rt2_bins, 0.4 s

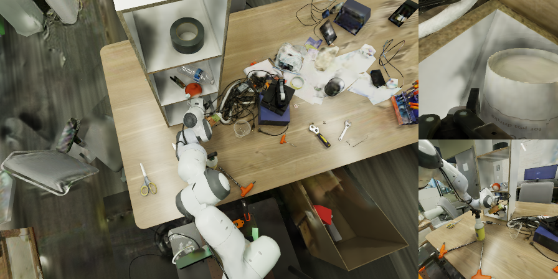R 803 -18 64, 46 -32 -83, -32 81 -49, 70. Camera 239 118 1427, 26 -8 -96, -25 -97 2

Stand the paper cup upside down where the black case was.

0 103 135 129 177 137 99 33
